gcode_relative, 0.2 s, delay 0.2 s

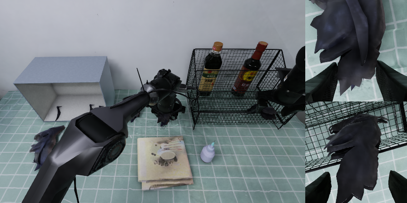R 371 -364 153, 13 -11 -99, -25 -96 7, 69. L 443 -22 45, 22 -2 -97, -20 -98 -3, 46. Camera 26 38 561, 69 -2 -72, -2 -100 1

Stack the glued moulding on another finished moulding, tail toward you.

T1 G91 G1 X0.4 Y0.8 Z0.8 A0.0 B0.0 C0.0 S70.1
T2 G91 G1 X0.1 Y0.4 Z0.1 A0.0 B-0.1 C0.0 S40.7
